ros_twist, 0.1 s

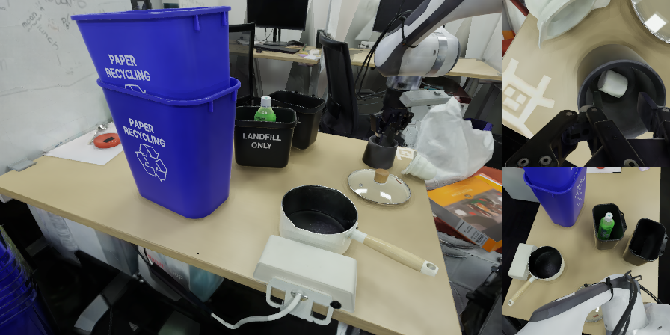R 598 -324 83, 0 1 -100, 41 91 1, 41. Camera 258 506 468, 65 -54 -54, -63 -78 2

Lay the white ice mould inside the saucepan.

twist: {linear: {x: -0.107, y: -0.011, z: 0.057}, angular: {x: -0.01, y: -0.05, z: 0.86}}
gripper: {position: 0.080}
